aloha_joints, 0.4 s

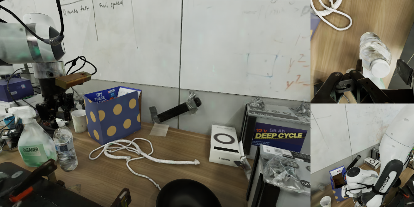R joints 7 14 28 -146 -19 158 -54, 349 278 200, -2 -1 -100, -97 -26 2, 55. Camera 22 -267 468, 84 42 -35, 44 -90 -2
[0.116, 0.247, 0.493, -2.552, -0.329, 2.757, -0.935, 0.66]

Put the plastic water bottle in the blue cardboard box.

[0.129, 0.248, 0.485, -2.559, -0.348, 2.779, -0.911, 0.18]
